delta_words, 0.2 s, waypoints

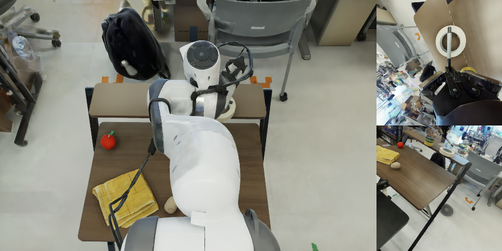R 33 801 617, 2 91 42, -42 39 -82, 12. Camera 1034, -1 86 51, 100 1 0

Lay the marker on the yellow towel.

R left 3 up 13 near 9 tipaway 0 close 11
